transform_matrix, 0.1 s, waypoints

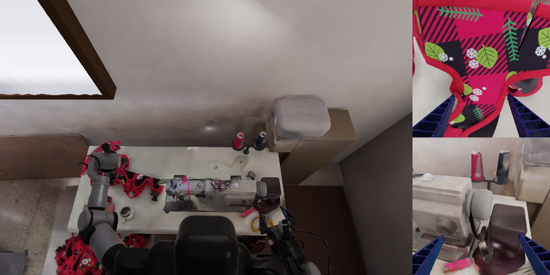R 238 -318 200, 92 25 -30, 26 -96 0, 103. L 447 495 92, 10 26 -96, 99 -6 8, 77. Camera 64 -34 1297, 45 2 -89, 1 -100 -1
right matrix: 0.289 0.265 0.920 0.238 0.075 -0.964 0.254 -0.318 0.954 -0.004 -0.299 0.200; gripper: 0.103
left matrix: 0.036 0.995 0.096 0.447 0.963 -0.060 0.263 0.495 0.268 0.083 -0.960 0.092; gripper: 0.077

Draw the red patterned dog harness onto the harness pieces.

left matrix: 0.052 0.990 0.134 0.442 0.958 -0.087 0.273 0.525 0.282 0.114 -0.953 0.092; gripper: 0.038
